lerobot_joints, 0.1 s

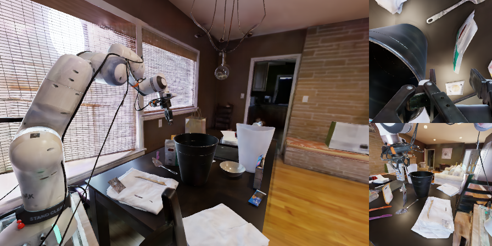R joints -1 26 27 -84 -30 104 57, 663 165 331, 10 -28 -96, 43 88 -21, 50. Camera 8 -625 549, 69 69 -20, 71 -70 3
{"j1.pos": -1.1, "j2.pos": 26.3, "j3.pos": 26.9, "j4.pos": -83.7, "j5.pos": -30.0, "j6.pos": 104.1, "j7.pos": 56.6, "grip.pos": 56}

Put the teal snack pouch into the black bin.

{"j1.pos": 4.5, "j2.pos": 29.4, "j3.pos": 23.8, "j4.pos": -88.6, "j5.pos": -35.6, "j6.pos": 111.0, "j7.pos": 78.0, "grip.pos": 56}
